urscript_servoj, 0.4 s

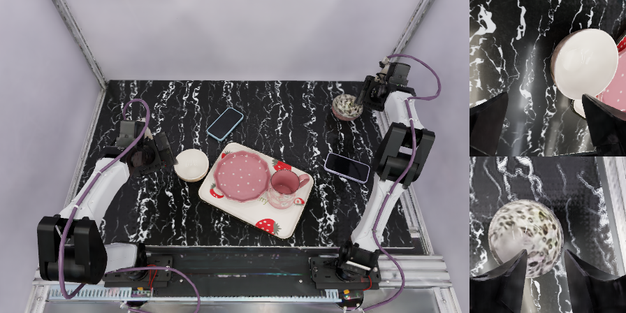R joints -18 132 113 -28 -12 4, 570 -447 100, 70 0 -72, -21 -96 -20, 44. L joints -5 73 50 -33 6 -24, 296 252 118, 54 -15 -83, 22 -93 30, 88. Camera -162 18 959, 50 0 -86, 1 -100 0
servoj([-0.3115, 2.3102, 1.9701, -0.4963, -0.2063, 0.0636]) # right
rq_move(128) # right
servoj([-0.0943, 1.2809, 0.8731, -0.5840, 0.1036, -0.4196]) # left
rq_move(0) # left

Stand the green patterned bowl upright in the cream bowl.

servoj([-0.3256, 2.3963, 2.1135, -0.5520, -0.2481, 0.0234]) # right
rq_move(130) # right
